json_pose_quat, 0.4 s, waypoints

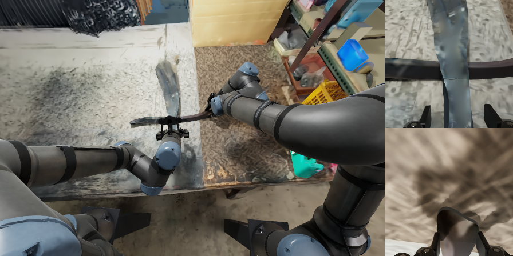R 578 -92 19, -17 47 -87, -94 -34 0, 46. L 436 78 67, 65 11 -75, 16 -99 -1, 65. Camera 103 -35 761, 45 3 -89, 7 -100 0
{"right": {"position": [0.578, -0.092, 0.019], "rotation": [0.149, -0.789, 0.557, 0.212], "gripper": 0.046}, "left": {"position": [0.436, 0.078, 0.067], "rotation": [0.031, -0.934, -0.073, -0.349], "gripper": 0.065}}

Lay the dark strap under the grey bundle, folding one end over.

{"right": {"position": [0.578, -0.091, 0.020], "gripper": 0.005}, "left": {"position": [0.437, 0.078, 0.089], "rotation": [0.031, -0.933, -0.074, -0.350]}}
